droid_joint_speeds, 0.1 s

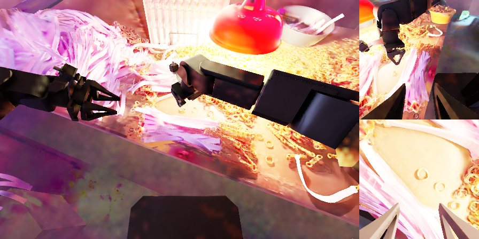R joints -53 12 76 -76 -59 -26 78, 580 2 95, 6 9 -99, 56 -83 -4, 55. L joints 32 -55 -42 85 43 -71 0, 471 202 226, 0 -94 -34, -100 0 -1, 41. Torso joints 70. Base. Camera 219 27 577, 50 0 -86, -1 -100 0

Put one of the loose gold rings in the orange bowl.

[0.00, -0.38, 0.08, 0.71, 0.00, 0.23, -0.32, 0.44, 0.00, 0.00, 0.00, 0.00, 0.00, 0.00, 0.00, 0.58, 0.000, 0.000, 0.000, 0.00]
